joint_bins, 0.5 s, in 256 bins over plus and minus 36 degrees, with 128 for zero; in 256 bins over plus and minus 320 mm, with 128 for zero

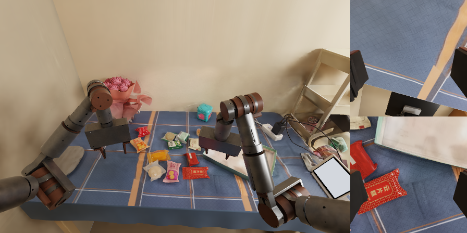R joints -49 100 79 -101 -17 127 35, 616 -169 129, 33 -11 -94, -34 -94 -1, 72. L joints -136 -88 122 -97 -35 131 -79, 615 249 124, 0 0 -100, 34 -94 0, 72. Torso joints 426. Base. Camera 144 0 639, 82 0 -58, 1 -100 1

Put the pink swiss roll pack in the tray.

128 128 128 128 128 128 128 255 128 128 128 128 128 128 128 255 128 138 128 128
